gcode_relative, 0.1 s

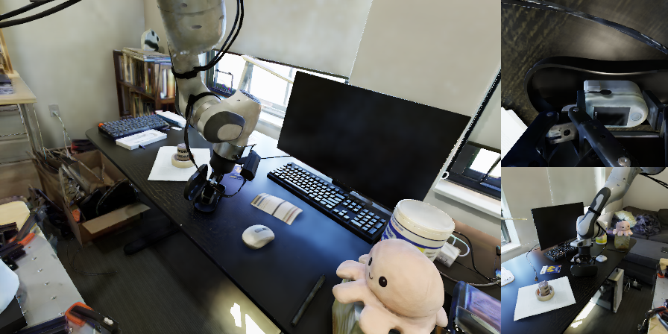R 538 41 27, -12 24 -96, -85 -52 -3, 59. Camera 68 -457 491, 71 53 -45, 65 -75 13

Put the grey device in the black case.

G91 G1 X0.0 Y0.0 Z0.0 A0.0 B0.3 C-0.3 S19.5
